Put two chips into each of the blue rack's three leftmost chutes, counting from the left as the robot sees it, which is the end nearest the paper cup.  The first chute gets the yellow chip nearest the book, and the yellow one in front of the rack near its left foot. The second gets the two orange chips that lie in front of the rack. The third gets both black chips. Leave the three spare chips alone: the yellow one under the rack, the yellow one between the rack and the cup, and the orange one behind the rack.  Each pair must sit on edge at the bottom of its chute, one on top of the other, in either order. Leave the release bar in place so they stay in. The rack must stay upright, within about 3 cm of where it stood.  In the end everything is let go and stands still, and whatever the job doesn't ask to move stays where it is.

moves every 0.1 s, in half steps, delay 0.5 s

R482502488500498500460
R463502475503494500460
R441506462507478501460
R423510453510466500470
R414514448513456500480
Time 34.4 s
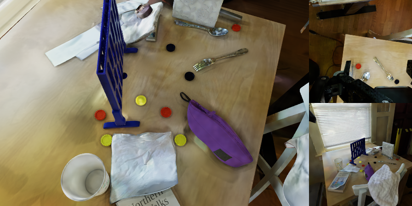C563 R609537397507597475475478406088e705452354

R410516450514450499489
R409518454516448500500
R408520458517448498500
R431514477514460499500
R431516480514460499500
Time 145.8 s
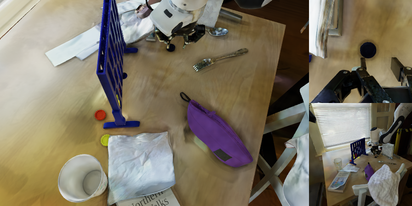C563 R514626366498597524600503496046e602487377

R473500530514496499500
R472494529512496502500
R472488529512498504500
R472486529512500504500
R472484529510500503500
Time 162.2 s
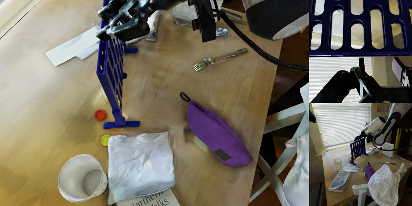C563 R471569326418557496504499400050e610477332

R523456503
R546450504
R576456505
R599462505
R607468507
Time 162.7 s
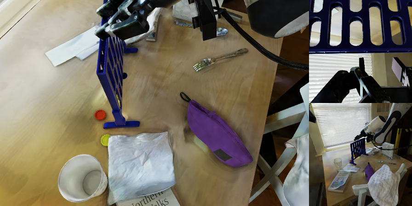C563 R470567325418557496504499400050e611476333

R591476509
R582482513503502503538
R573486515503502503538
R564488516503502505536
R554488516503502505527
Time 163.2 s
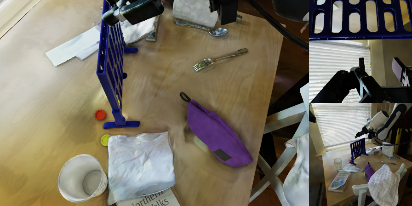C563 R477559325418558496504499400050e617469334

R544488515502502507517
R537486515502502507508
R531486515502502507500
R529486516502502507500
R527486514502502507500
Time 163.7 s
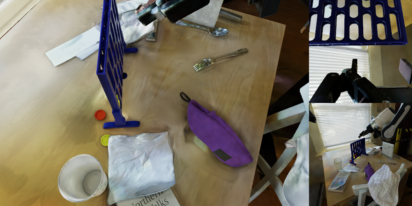C563 R490557325420560496505499400075e626462334

R526486516502504507500
R520486516502504507500
R514486514502502507500
R509486515504502508500
R506486515504502508500
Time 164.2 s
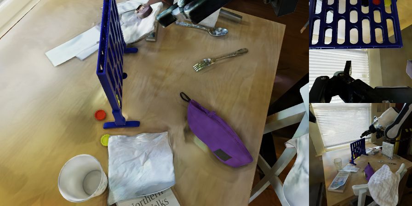C563 R495557325420560495505499400088e630459334

R503486515504502508500
R503486515504502508500
R503490513503502505500
R502494507
R500496503
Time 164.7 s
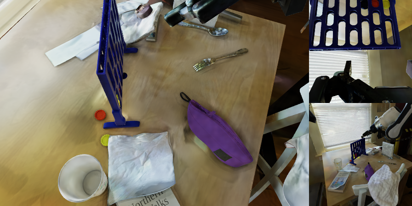C563 R498557325420560495505498400088e631458334

hold
hold
hold
hold
hold
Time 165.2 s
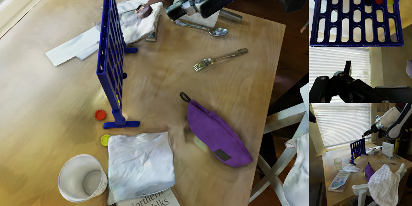C563 R498556327418558497504500400088e632458333

hold
hold
hold
hold
hold
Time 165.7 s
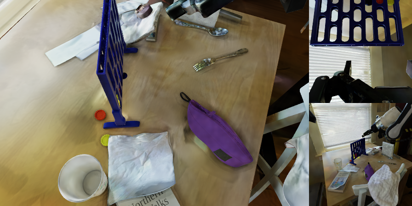C563 R498555327418558497504500400088e632458333

hold
hold
hold
hold
hold
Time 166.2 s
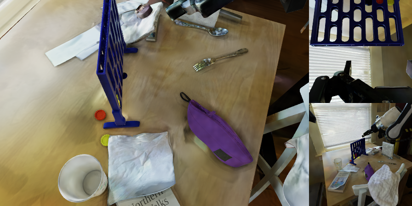C563 R498555327418558497504500400088e632458333

hold
hold
hold
hold
hold
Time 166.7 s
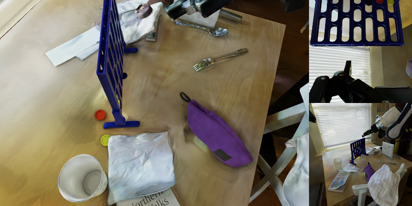C563 R498555327418558497504500400088e632458333

done
